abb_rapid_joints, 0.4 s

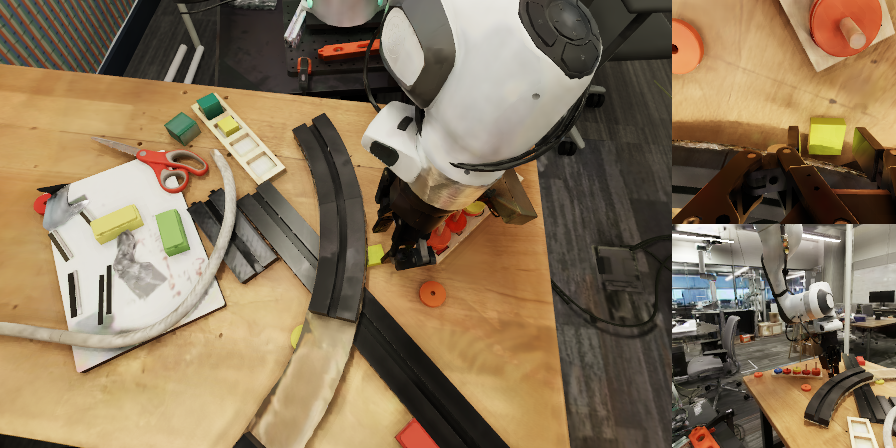R joints 13 27 -7 -118 -17 143 100, 584 21 36, 1 -21 -98, 99 16 -3, 40. Camera 805 -63 535, -45 3 -89, 5 100 0
MoveAbsJ [12.6,27.2,-7.3,-118.4,-16.9,143.2,100.0], vmax, fine, tool0;
g_MoveTo 39.9;

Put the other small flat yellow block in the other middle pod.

MoveAbsJ [12.2,29.0,-7.7,-118.7,-16.8,146.9,100.0], vmax, fine, tool0;
